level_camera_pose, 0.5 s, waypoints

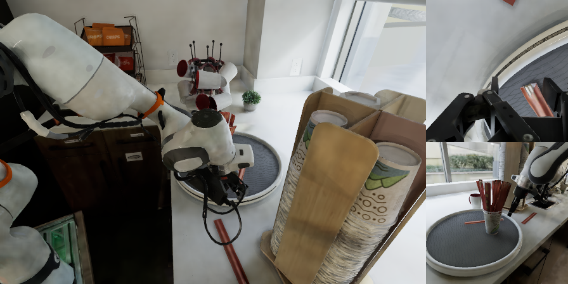R 68 566 518, 26 94 21, -68 2 73, 52. Camera 633, 0 57 82, 100 0 0
R517641380526594521432502573052

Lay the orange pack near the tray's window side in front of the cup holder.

R523643398509594533404500527052
